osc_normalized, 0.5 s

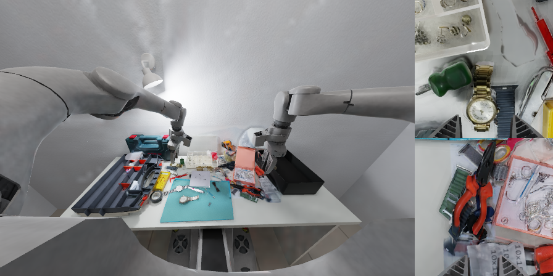R 189 -269 155, 0 0 -100, 100 -4 0, 26. L 369 246 64, 4 20 -98, -99 17 0, 48. Base. Camera -238 24 585, 86 0 -50, 0 -100 0

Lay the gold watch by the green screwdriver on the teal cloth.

[0.000, 0.000, 0.000, 0.000, 0.000, 0.000, 0.56, 0.014, 0.041, -0.046, 0.023, 0.014, -0.011, 0.18, 0.000, 0.000, 0.000]
